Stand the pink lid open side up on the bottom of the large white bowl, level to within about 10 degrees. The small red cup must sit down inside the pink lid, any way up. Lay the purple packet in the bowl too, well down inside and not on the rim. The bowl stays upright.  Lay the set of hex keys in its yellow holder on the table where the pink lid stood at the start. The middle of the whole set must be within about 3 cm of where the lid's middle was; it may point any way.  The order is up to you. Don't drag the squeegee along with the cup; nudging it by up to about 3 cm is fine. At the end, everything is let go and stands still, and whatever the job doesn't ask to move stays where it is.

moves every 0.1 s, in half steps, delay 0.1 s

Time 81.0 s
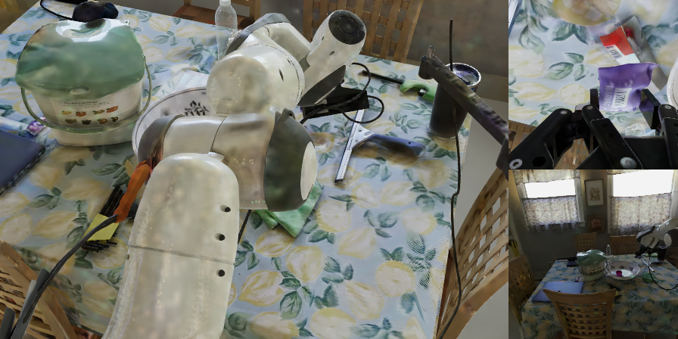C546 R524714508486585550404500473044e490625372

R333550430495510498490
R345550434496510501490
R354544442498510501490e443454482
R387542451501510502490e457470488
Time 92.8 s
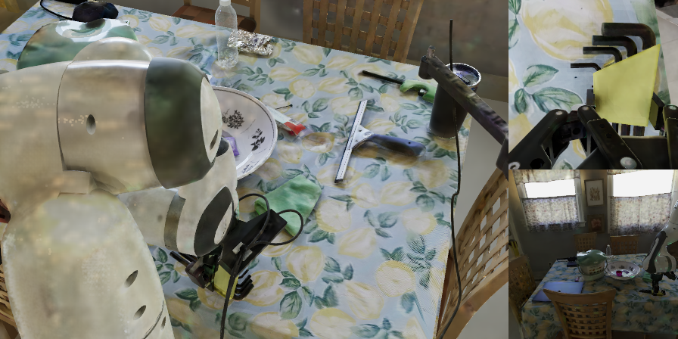C546 R482738401500600498439499421051e466580337

R502510506
R505498509
R506492511
R504490511
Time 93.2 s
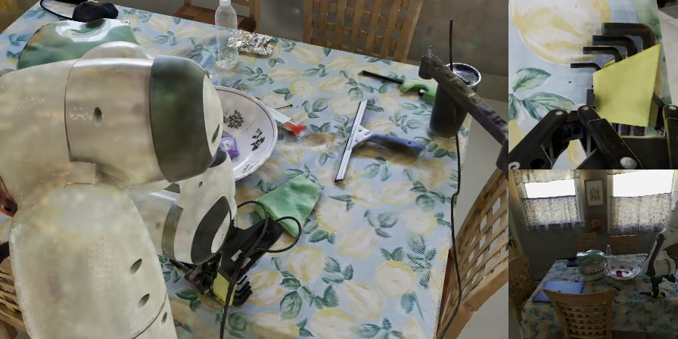C546 R481741400500600498439499421051e466582340

R502490512
R501490508
R501492504
R500492500
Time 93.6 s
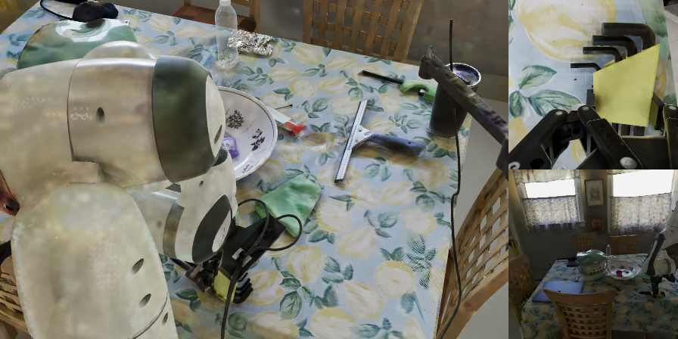C546 R482741401500600500440500420051e466582340

R499494498
R497494499
R497496497
R498496494
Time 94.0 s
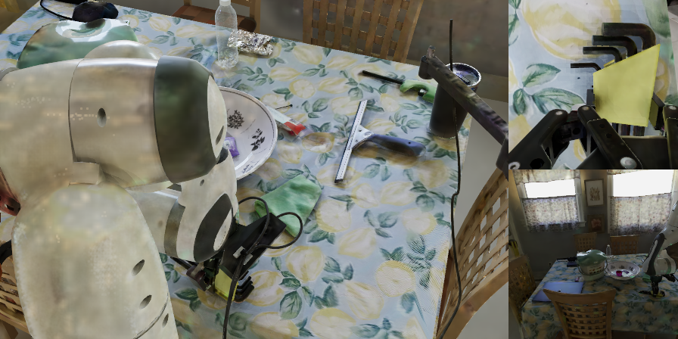C546 R482740402500600500440500420051e467581340

R498498494
R498500494
R498500494
R499500496
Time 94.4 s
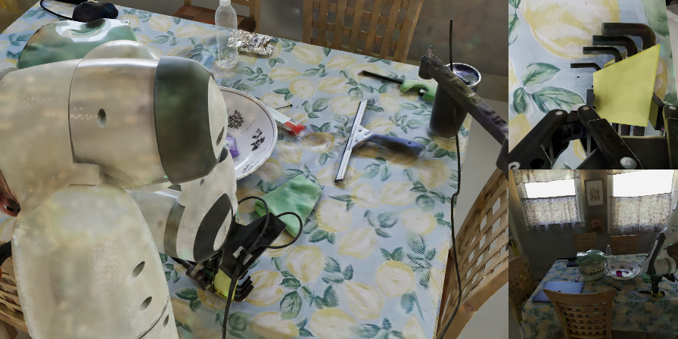C546 R482740402500600500440501420051e467581339

hold
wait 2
R500506500
R500512500
R500512500498500501537
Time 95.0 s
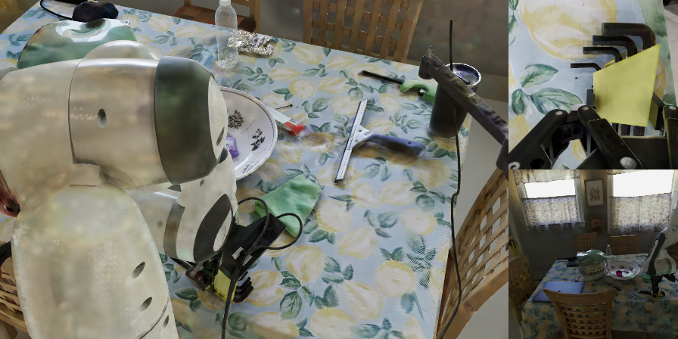C546 R482740401500600500440500420051e467581339

R500512500498500501537
R503512501500500500537
R503512501500500500530
R503500501500500500521
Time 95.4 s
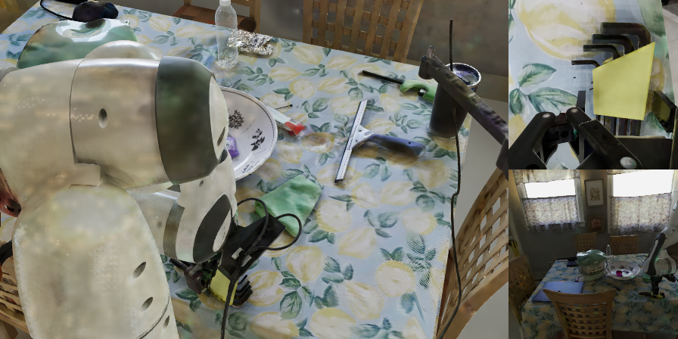C546 R481740401500600500440500420071e467581339

R503488501500500500512
R503456501
R504424501
R501396496
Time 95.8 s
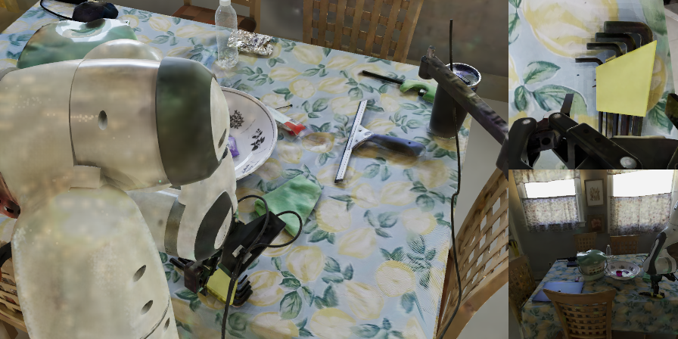C546 R482739402500600501440501420088e467580338

R495378491
R493386486
R492400484
R492430484
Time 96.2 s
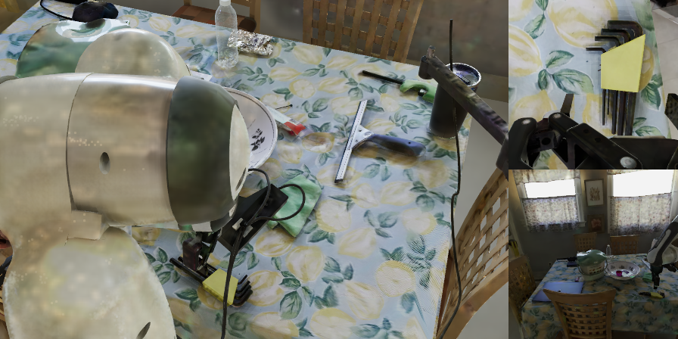C546 R483721403501600501440501420088e472573323

R495456485
R495480487
R496496489
R499504492
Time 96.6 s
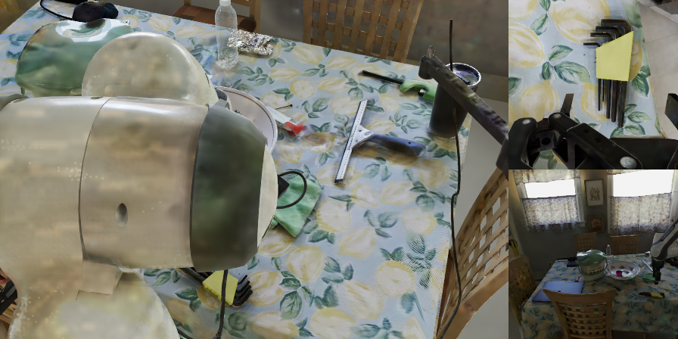C546 R482713402499600502440501420088e476571314

R500506494
R501504496
R501504496
R499504498
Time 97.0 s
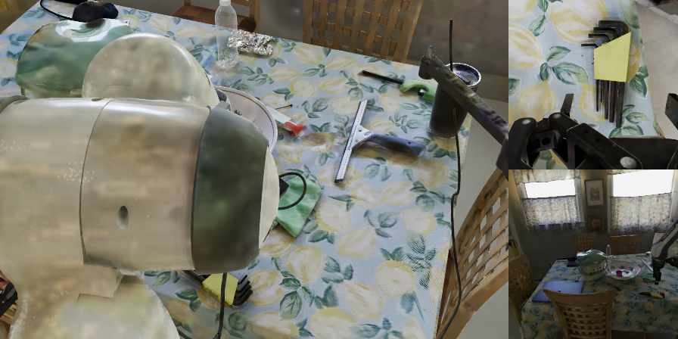C546 R482713402499600501440501420088e477571313

hold
hold
hold
R503502503
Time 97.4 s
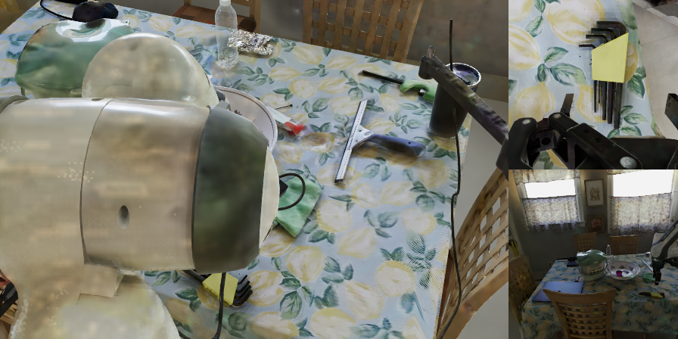C546 R481714401499600500440500420088e477571313

R503502503
R503502503
R501502504
R501502504
R501502504
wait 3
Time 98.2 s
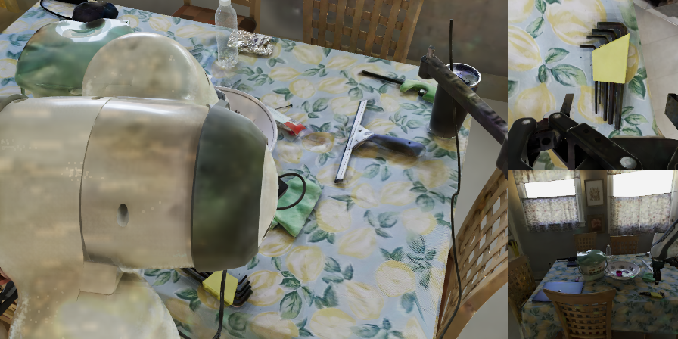C546 R482714401500600500440500420088e476571314

hold
hold
hold
hold
